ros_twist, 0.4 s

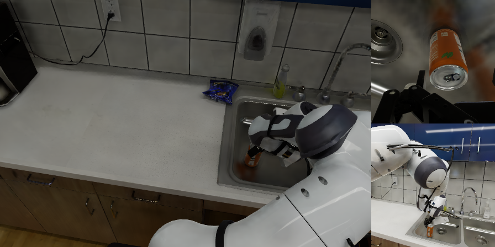R 643 -153 175, 25 28 -93, -71 70 2, 86. Camera -115 8 1115, 67 11 -74, 16 -99 0

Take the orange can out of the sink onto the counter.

twist: {linear: {x: 0.019, y: 0.018, z: -0.062}, angular: {x: 0.00, y: 0.01, z: 0.00}}
gripper: {position: 0.083}
